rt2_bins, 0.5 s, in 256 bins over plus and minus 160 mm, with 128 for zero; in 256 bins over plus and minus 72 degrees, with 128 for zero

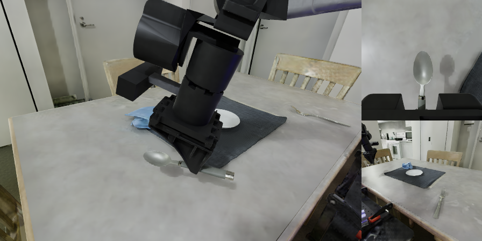R 368 327 91, 28 12 -95, 54 -84 5, 11. Camera 197 522 314, 66 -59 -47, -65 -76 5

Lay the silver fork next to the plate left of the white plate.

0 126 114 132 127 134 164 255
